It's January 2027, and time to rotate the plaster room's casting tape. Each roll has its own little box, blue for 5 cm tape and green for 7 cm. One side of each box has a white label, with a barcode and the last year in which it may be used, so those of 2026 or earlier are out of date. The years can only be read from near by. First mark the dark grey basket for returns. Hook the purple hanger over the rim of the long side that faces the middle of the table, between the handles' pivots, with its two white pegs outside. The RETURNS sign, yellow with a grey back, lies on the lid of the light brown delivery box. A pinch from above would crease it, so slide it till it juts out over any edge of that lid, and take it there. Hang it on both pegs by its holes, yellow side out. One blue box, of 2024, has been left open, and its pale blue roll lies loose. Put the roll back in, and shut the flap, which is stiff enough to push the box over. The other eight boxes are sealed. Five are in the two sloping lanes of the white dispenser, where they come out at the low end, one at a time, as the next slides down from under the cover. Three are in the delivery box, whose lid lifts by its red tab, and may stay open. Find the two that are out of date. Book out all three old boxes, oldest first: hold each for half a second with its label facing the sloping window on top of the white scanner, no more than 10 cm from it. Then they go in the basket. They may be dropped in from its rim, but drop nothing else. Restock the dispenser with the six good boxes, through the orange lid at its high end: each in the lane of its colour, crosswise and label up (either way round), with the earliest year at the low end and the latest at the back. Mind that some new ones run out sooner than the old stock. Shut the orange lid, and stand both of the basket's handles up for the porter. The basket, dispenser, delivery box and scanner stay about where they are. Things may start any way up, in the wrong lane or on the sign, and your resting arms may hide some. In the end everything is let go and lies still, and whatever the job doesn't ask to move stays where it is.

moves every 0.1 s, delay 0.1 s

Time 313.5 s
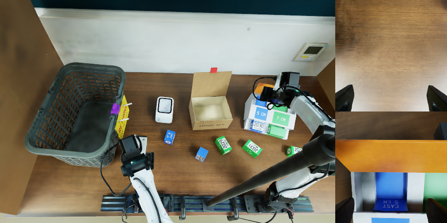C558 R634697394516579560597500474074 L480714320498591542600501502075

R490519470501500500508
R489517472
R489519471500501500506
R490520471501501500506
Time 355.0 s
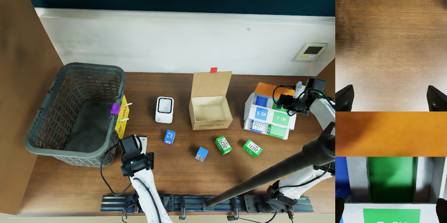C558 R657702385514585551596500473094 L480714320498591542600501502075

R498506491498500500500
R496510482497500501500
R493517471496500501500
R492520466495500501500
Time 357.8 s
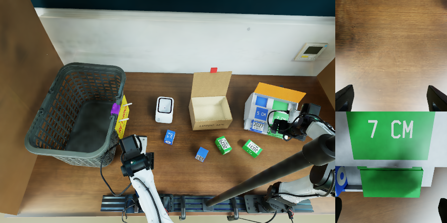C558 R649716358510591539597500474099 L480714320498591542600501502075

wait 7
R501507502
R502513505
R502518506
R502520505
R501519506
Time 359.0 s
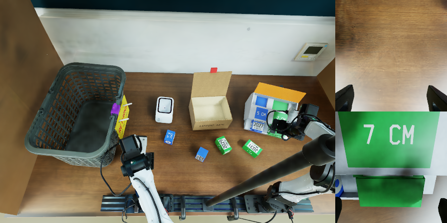C558 R650719360511591540597500474099 L480714320498591542600501502075

R499519506
R499520506
R499521506
R498515503
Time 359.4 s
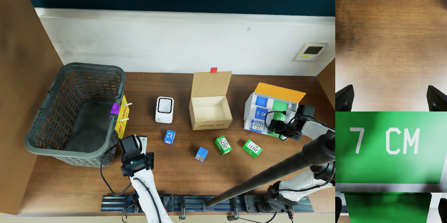C558 R651725362511591540597500474099 L480714320498591542600501502075

R497508500
R498503500499500501495
R498502501499500500495
R498501501499500500490
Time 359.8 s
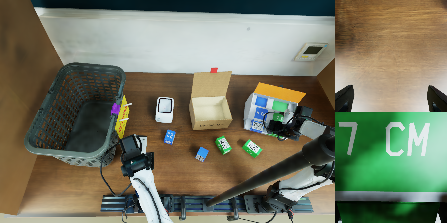C558 R651728363510591539597500474096 L480714320498591542600501502075

R498502501499500500490
R499501501499500500490
R500500501500500500490
R501499501500501500490
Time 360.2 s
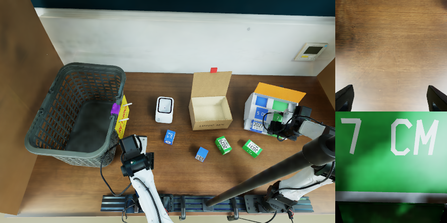C558 R650729363510592538597500475081 L480714320498591542600501502075

R501498501500501500490
R500498501500500500490
R500498501500500500495
R500498501500500500495
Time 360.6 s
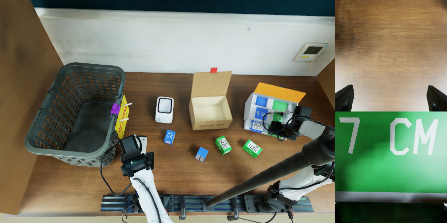C558 R650729363510592538597500475078 L480714320498591542600501502075

R500494502500500500495
R500490502500500500505
R501483499
R502477496502501500500
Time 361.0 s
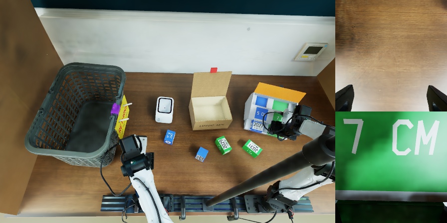C558 R650728363509592537597500475078 L480714320498591542600501502075

R502468493503501499500
R501462489504501499500
R502469492504501499500
R504479498504501498500
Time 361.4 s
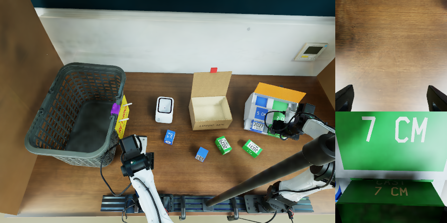C558 R649722359508593535597501475078 L480714320498591542600501502075

R506485504505501498500
R506485504505501498500
R506485504505501498500
R506485504505501498500
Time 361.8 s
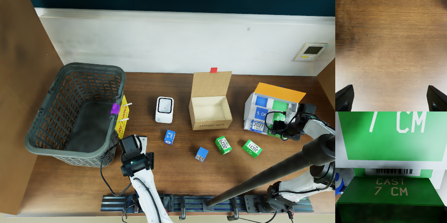C558 R648721358508594534597501475078 L480714320498591542600501502075

R506486504505501498500
R505489504504500498500
R504494504503500499500
R503496504
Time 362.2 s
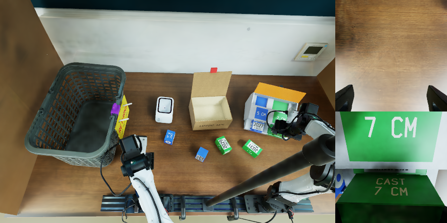C558 R649718358509593537596501474078 L480714320498591542600501502075

R501498503
hold
hold
hold
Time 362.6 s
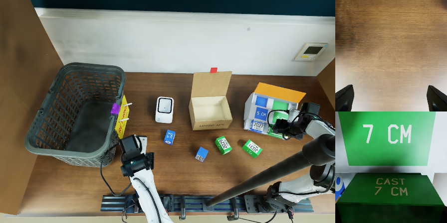C558 R650717359510592538596500473078 L480714320498591542600501502075

hold
R489498500500497501500
R480495499501495502500
R467491497502492504500
R456492494502489505500
R458498491500490506500
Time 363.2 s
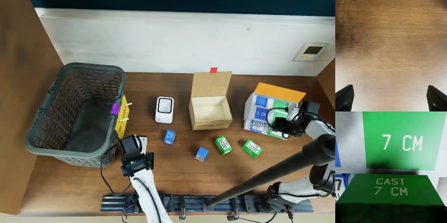C558 R646713361508590543598501478078 L480714320498591542600501502075

R457504486498491506500
R455506484497491506500
R450505483498490506500
R462506486498493505500
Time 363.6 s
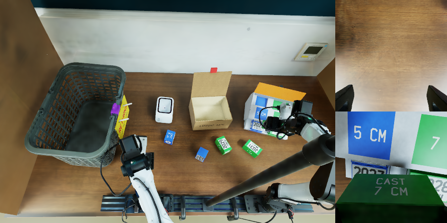C558 R633708361500588548599505491078 L480714320498591542600501502075

R463508485498493505500
R460510484497492505500
R453509483498490504500
R463508485498493504500
